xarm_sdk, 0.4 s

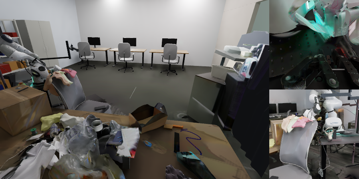R 138 101 177, -64 13 -76, 20 98 1, 22. Camera 2252 -27 867, -73 55 -41, 60 80 0
arm.set_servo_cartesian([137.8, 101.4, 177.3, 179.5, -40.7, 169.0])
arm.set_gripper_position(219)

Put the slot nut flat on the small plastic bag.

arm.set_servo_cartesian([142.6, 102.6, 170.9, 178.2, -40.2, 170.9])
arm.set_gripper_position(221)
